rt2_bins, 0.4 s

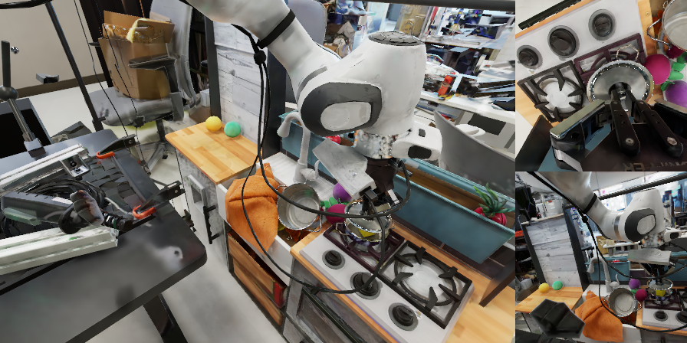R 676 -384 233, 17 -7 -98, 34 94 -1, 16. Camera 238 -545 633, 50 63 -60, 79 -62 1

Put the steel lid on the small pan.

0 128 128 118 128 127 128 255
